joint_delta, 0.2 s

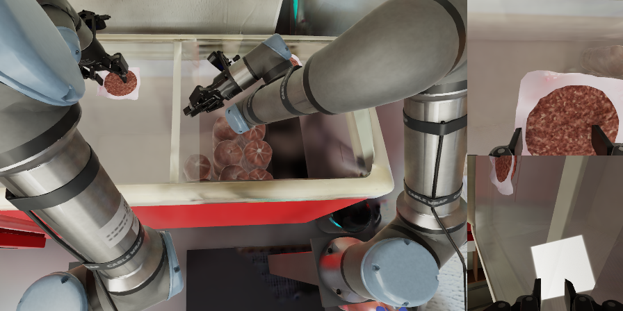R joints -59 -132 -112 -8 145 21, 470 78 4, -26 80 -54, 18 -51 -84, 26. L joints -72 -116 -106 -51 81 19, 589 304 3, -1 -17 -98, -3 -98 17, 70. Camera 56 41 722, 35 -10 -93, -10 -99 7

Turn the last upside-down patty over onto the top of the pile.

R500500500500500500499 L486499501500500500499
